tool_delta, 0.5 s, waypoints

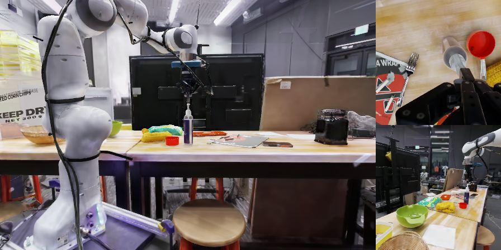R 1 5 990, -1 100 -2, -98 -1 22, 0. Camera 237, 0 13 99, 100 1 0

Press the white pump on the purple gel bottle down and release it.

R502501529501497500500
